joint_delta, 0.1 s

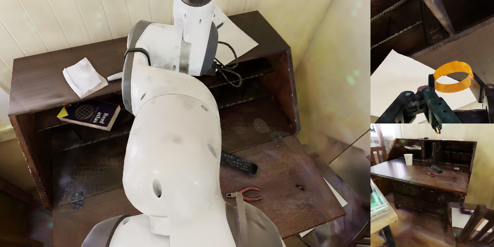R joints 29 29 -24 -80 16 138 3, 810 151 316, 50 9 -86, -4 100 9, 50. Camera 197 69 837, 55 9 -83, 15 -99 0

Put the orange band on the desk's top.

R529570471603452446596459
